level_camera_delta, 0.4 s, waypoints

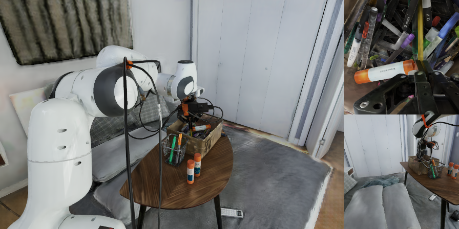R 83 517 846, 9 99 12, -100 9 -2, 6. Camera 603, -1 47 88, 100 2 0

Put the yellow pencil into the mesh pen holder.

R500501498499500501494
